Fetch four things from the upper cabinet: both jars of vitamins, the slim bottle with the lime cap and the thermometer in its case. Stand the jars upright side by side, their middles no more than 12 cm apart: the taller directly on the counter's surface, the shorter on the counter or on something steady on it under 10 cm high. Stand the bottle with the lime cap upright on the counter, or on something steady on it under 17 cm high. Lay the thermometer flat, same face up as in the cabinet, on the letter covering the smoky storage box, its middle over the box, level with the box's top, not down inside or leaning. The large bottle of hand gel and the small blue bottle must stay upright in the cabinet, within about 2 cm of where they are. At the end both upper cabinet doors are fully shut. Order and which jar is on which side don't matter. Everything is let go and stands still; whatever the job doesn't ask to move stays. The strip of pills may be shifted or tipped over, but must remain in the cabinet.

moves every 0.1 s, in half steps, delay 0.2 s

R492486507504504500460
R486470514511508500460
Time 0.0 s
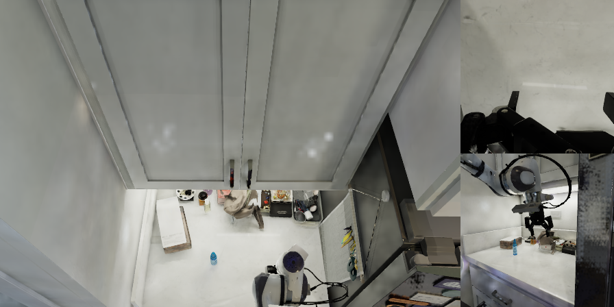C555 R560890369503598521400504497089e543810236

R471436530522516501460
R456406542532522499469
R442370551542526499478
R435350556548528497488
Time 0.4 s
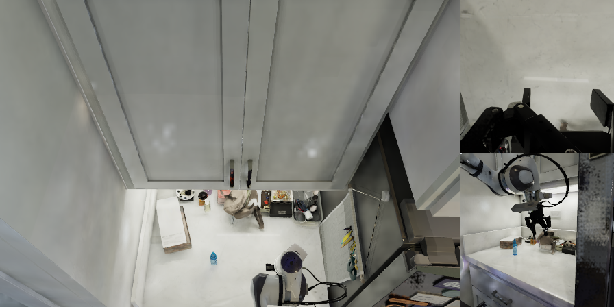C555 R557885373505596528400504503057e542811235

R437336555554526495500
R443332553555526493500
R448330549556522490500
R452330548557518487500
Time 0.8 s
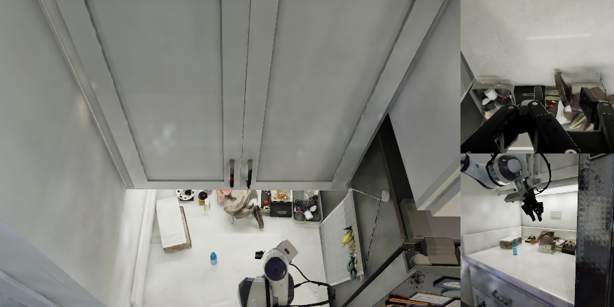C555 R547865381510587548401503514045e539813230

R455328544557514487500
R456326544559510487500
R460324541559504487500
R459322539561500486500
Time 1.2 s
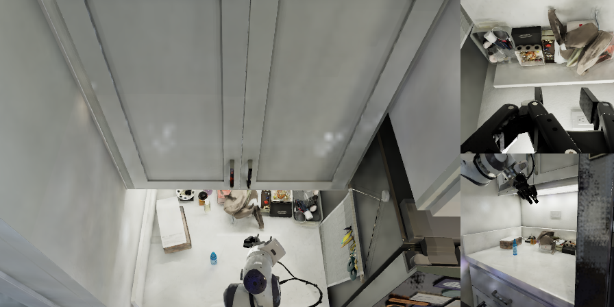C555 R536837389518566573403502522045e532815225

R461322534562494488500
R462320529564490487500
R462320525564484489500
R463322522565482491500
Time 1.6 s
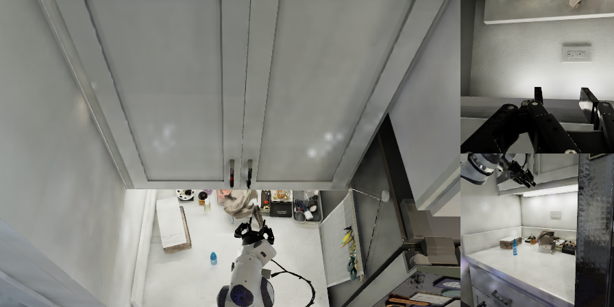C555 R529810394518537591402501519045e527816224

R468340518557480494500
R473358519551480494500
R478388538539482496500
R484406555532484499500
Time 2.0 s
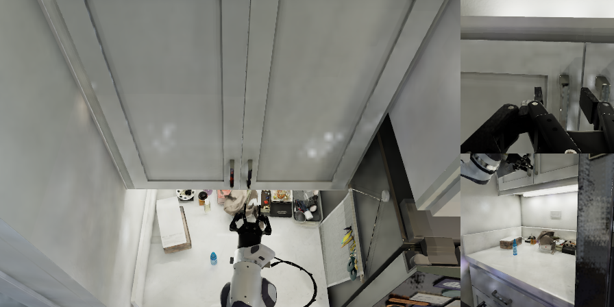C555 R524789395510509599400500510045e524816226

R491432584521490499500
R495448606513492500500
R497462608508496499500
R499468601506498500500
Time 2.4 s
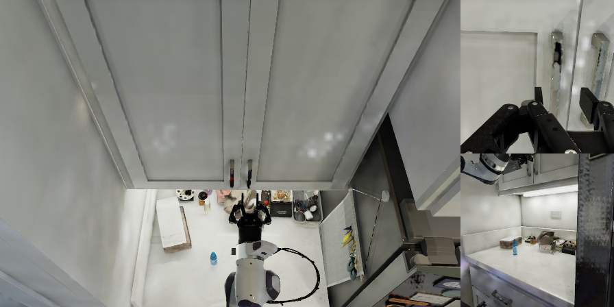C555 R521777403502494600400500502045e523812236

R498472571
R499472543
R499474520
R498476507
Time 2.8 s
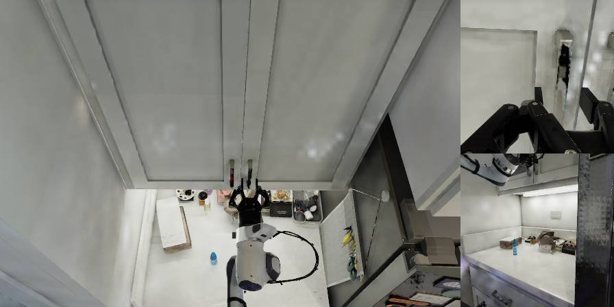C555 R521776414501493600400501501045e522808247

R499480503
R500484504
R501488504
R501492504
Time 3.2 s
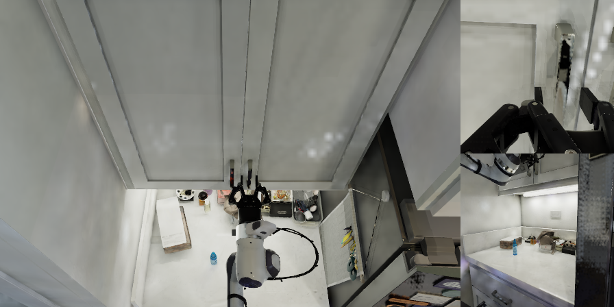C555 R521774415501492600400501501045e522808249

R501496504
hold
hold
hold
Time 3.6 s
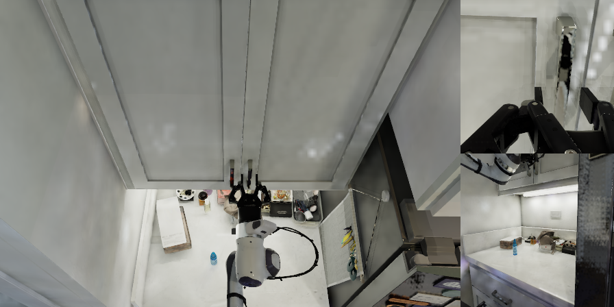C555 R521773415501491600400500501045e522808249

hold
hold
hold
R499500498500500500460
R499500498500500500460
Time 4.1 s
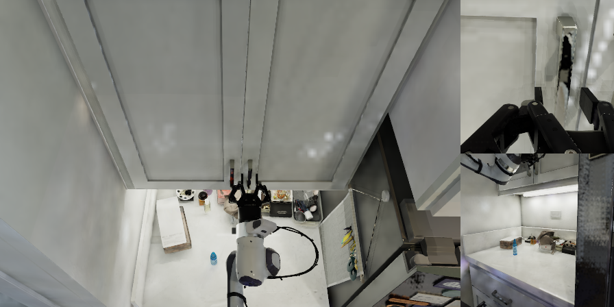C555 R521773415501491600400500501045e522808250

R499500498500500500460
R499500498500500500469
R499500498500500500478
R499500498500500500487
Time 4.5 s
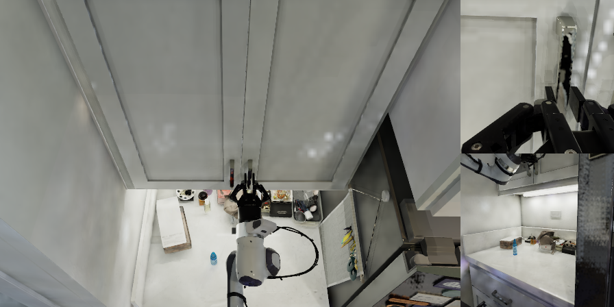C555 R521773415501491600400500501014e522808250

R499502498500500500487
R499502498500500500487
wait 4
R505502468497500499490
R511502436
R522502387494500500490
R535502346491502499490
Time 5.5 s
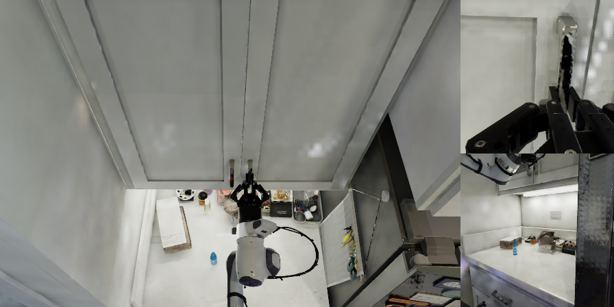C555 R521773415501491600400500501014e523808248

R554502318489504498490
R570502302490504497490
R586502300490504497490
R601502305491504499490
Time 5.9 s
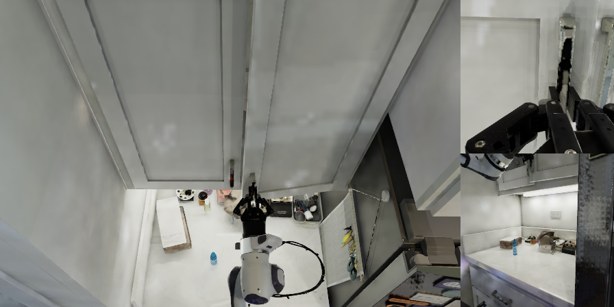C555 R525773396500495600400499500016e532814231

R614502317491504499490
R624504328493502498490
R637504345493502498490
R644504358493502498490
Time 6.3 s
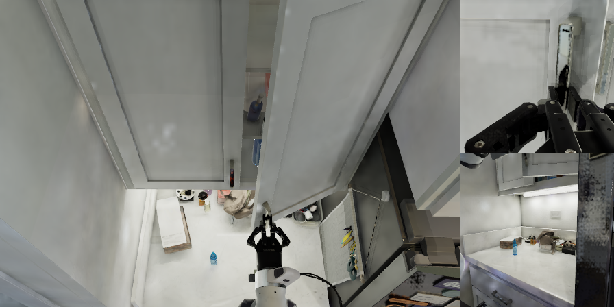C555 R538772371501500600400499501017e545828210

R652504374493502498490
R657506387493500498490
R657506406490500497490
R653506422490498497490
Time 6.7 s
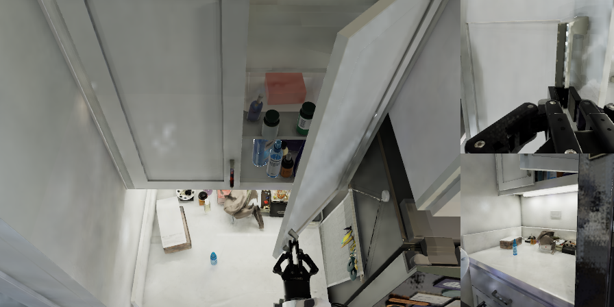C555 R556772353503502600400499503016e555842199

R621506447490498497490
R592506466491496499490
R549506484493496498490
R523506494495496498490
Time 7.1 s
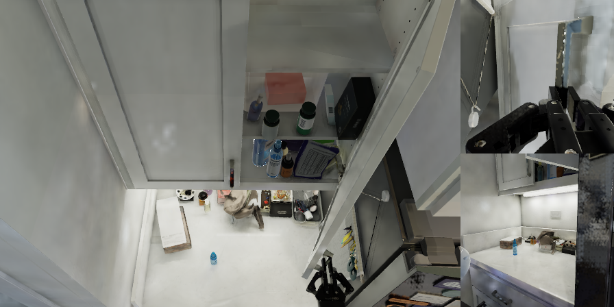C555 R578772341504504600400499504014e562852195

R508506499495496498515
R506506500495496498515
R506506500495496498515
R503512503495496498507
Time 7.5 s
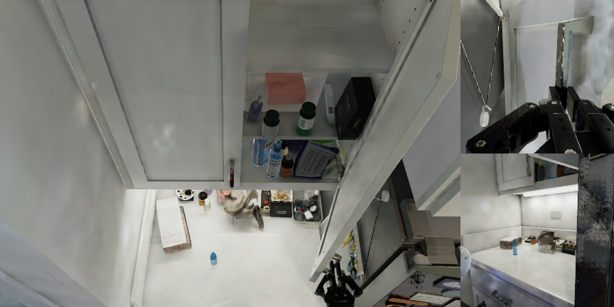C555 R582771340504505600400499504022e564854195

R502514506494498496500
R503514508
R507510506
R506506504
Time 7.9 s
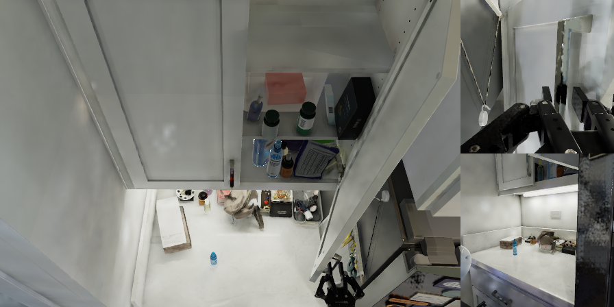C555 R582772339502506600400500502029e565854195

R504502500
hold
hold
hold
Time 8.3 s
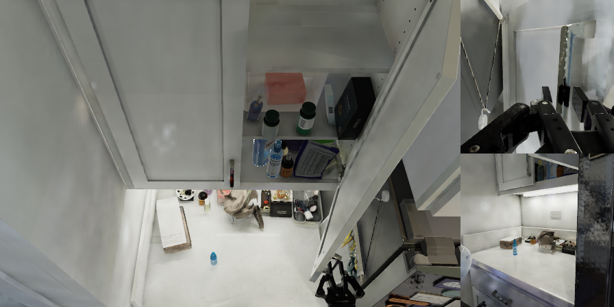C555 R583773340502507600400501502029e566855195

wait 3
R499500475
R499500451
R493500417
R488498393500498500500
R466492402498496501500
R445484420496492500500e469528479
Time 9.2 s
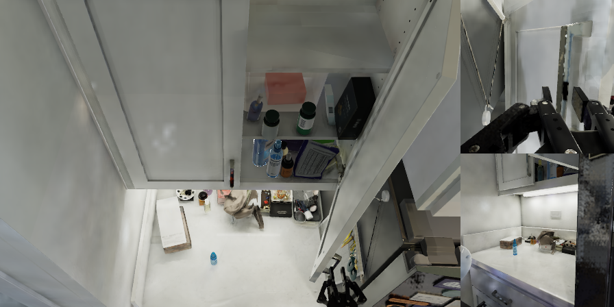C555 R583772334503508600400501503029e565858194

R405472463491488499500e470486494
R375464501487484499500
R354462550484486497500
R343462590482486498500
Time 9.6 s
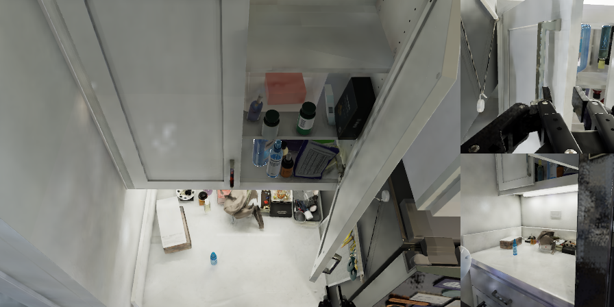C555 R573769321498510599400502498029e563861191

R346468627482488502516
R352472648482490504516
R362476664488492507512
R369478670490494508500
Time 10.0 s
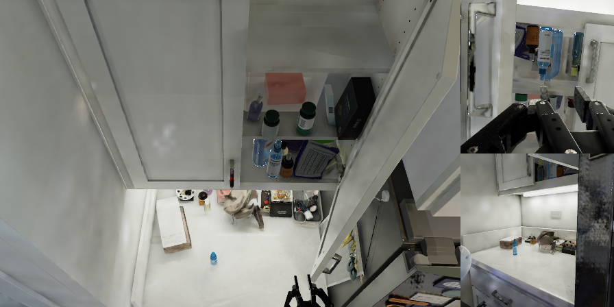C555 R553767330493518598400505492037e561852195

R377484675492496507500
R383486675493498509500
R389490678495500508500
R394492680495500510500
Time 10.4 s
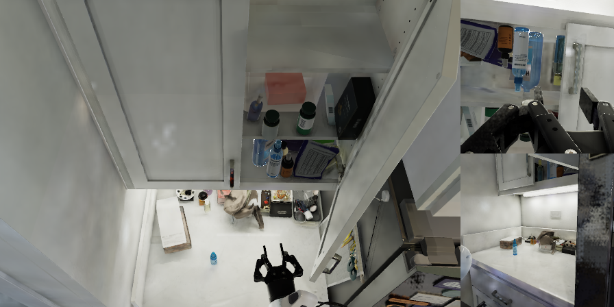C555 R532767356490525596401506488045e556832208

R400494684495502510500
R405496688497504510500
R421498678497504510500
R434500669499504509500
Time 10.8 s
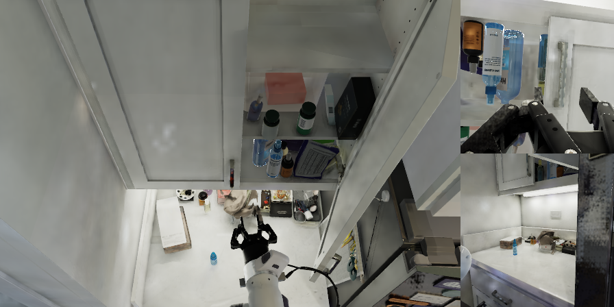C555 R516770380489528595401504487045e550817224

R457504655501504508500
R471506641503504509500
R482504620505504509500
R488502600505504507500
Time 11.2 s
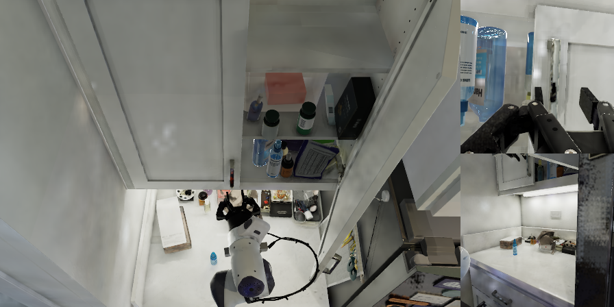C555 R508773402489531594401503487045e543809241

R493494567505504507500
R495488538505502507500
R498484518507502506500
R499484509507502506500
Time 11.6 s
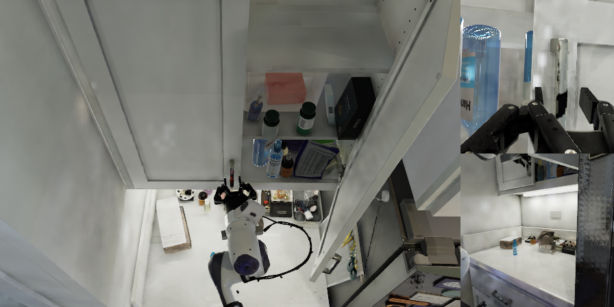C555 R506776413489531594401502488045e541806250

R500486506505502507500
R500490506504502505500
R500492506504502505500
R498496507
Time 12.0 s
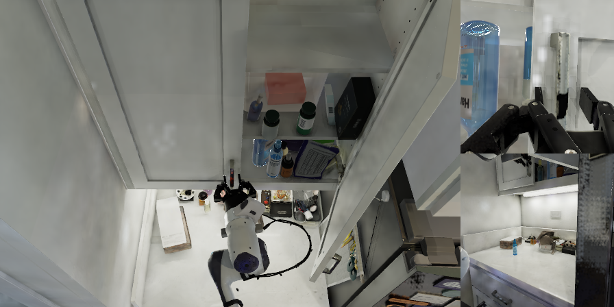C555 R506774414489530595401501488045e540806251

R498500507
R500502504
hold
hold
